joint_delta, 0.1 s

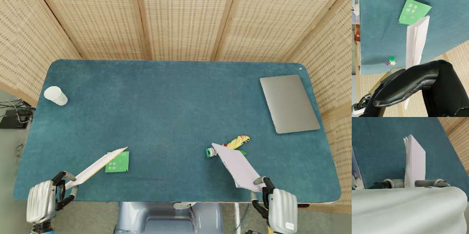R joints -4 -89 -14 -126 -96 111 -41, 241 -255 228, 56 56 -61, 83 -34 44, 14, tips -8 98 108, -29 116 143, -33 74 91, -46 79 77, -59 77 63. L joints 4 -83 13 -125 90 110 26, 237 304 213, 50 -64 -59, 86 47 21, 10, tips 3 109 97, 25 121 128, 34 86 85, 42 90 61, 55 91 48. Camera 222 -6 854, 36 0 -93, 3 -100 1

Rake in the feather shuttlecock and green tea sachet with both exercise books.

R450549473542534531772486t500500500i500500500 L521554515521419478215490t500500500i500499500
